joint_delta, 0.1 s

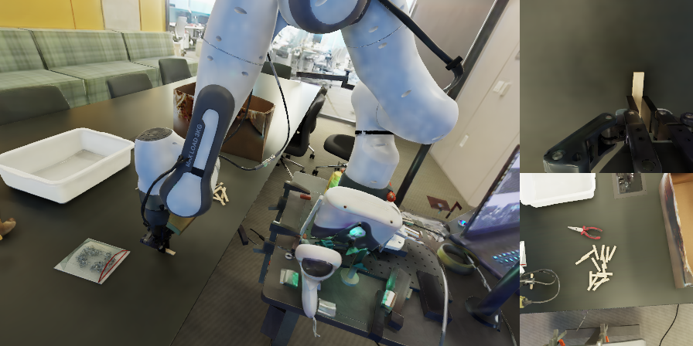R joints 42 45 -8 -124 13 167 22, 443 273 26, -1 -2 -100, -3 100 -2, 9. Camera 89 662 599, 25 -82 -51, -91 -38 16

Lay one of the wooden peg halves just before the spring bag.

R487516513508513517501491
